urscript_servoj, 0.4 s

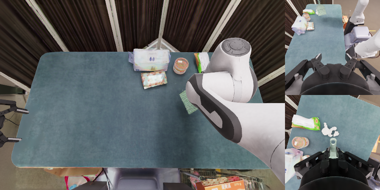R joints 24 2 -30 -132 -12 138 27, 524 -331 201, 5 -16 -99, -94 -35 1, 20. L joints 0 -28 36 -140 -14 99 78, 325 378 319, 1 -56 -83, -100 -3 0, 85. Camera 234 -36 850, 37 0 -93, 2 -100 0
servoj([0.4236, 0.0301, -0.5277, -2.3123, -0.2098, 2.4011, 0.4737]) # right
rq_move(194) # right
servoj([-0.0032, -0.4902, 0.6202, -2.4450, -0.2416, 1.7355, 1.3528]) # left
rq_move(0) # left

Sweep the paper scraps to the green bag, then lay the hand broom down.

servoj([0.4353, -0.0189, -0.5165, -2.3473, -0.1665, 2.3702, 0.4883]) # right
rq_move(255) # right
